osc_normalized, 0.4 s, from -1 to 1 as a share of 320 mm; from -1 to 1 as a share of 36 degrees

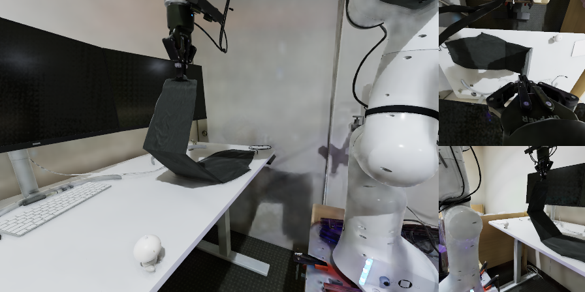R 516 69 396, 11 -2 -99, -4 100 -2, 9. Camera 133 525 300, 48 -84 -24, -87 -48 -4

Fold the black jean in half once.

[0.004, -0.150, 0.032, 0.011, -0.004, -0.023, 1.00]
